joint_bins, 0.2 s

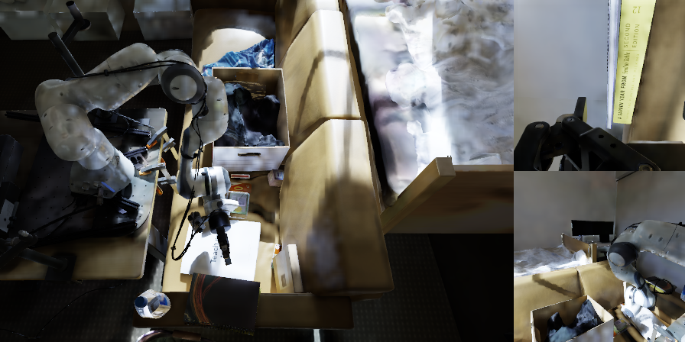R joints 29 72 -27 -122 -88 114 100, 413 -304 -59, 23 -97 4, 1 -4 -100, 88. Camera 508 -536 1063, 1 46 -89, 100 -2 0

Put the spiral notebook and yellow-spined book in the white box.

128 128 128 128 128 128 128 255
